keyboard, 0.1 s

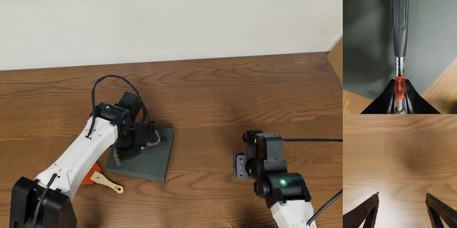R 226 714 211, -1 87 49, 100 0 3, 60. L -134 747 250, 7 100 -1, 33 -3 -94, 9. Camera 870, 0 89 46, 100 0 0

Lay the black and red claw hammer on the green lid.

L> s1 x9
